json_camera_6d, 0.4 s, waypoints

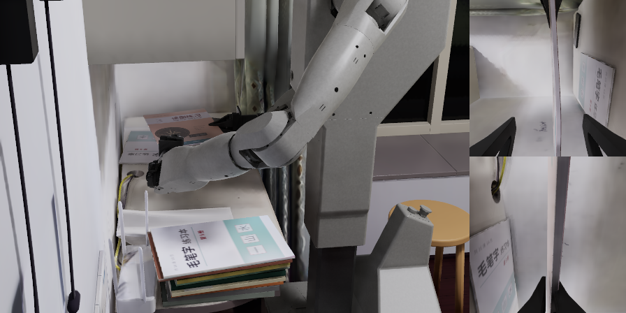R -72 -98 2184, -99 7 -13, -1 -92 -40, 6. L -171 -31 2010, 12 -40 91, -2 91 40, 59. Camera 924, 0 -91 -40
{"right": {"position": [-0.072, -0.098, 2.184], "rotation": [0.151, 0.395, -0.906, -0.013, -0.916, -0.401], "gripper": 0.006}, "left": {"position": [-0.171, -0.031, 2.010], "rotation": [0.993, 0.069, -0.096, -0.025, 0.915, 0.403], "gripper": 0.059}}

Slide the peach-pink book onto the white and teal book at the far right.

{"right": {"position": [-0.105, -0.108, 2.239], "rotation": [0.064, 0.408, -0.911, -0.112, -0.904, -0.413], "gripper": 0.000}, "left": {"position": [-0.170, -0.031, 2.010], "rotation": [0.993, 0.067, -0.100, -0.022, 0.917, 0.398], "gripper": 0.060}}
